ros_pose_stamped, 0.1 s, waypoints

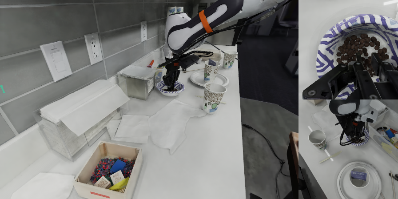R 683 -152 28, 0 0 -100, 12 99 0, 22. Camera 402 504 413, 45 -71 -54, -85 -53 -1
pose: {position: {x: 0.6833, y: -0.1518, z: 0.0284}, orientation: {x: -0.059, y: -0.998, z: 0.000, w: 0.001}}
gripper: {position: 0.0224}

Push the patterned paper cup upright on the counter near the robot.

pose: {position: {x: 0.6802, y: -0.1505, z: 0.0736}, orientation: {x: -0.059, y: -0.998, z: -0.001, w: 0.003}}
gripper: {position: 0.0215}
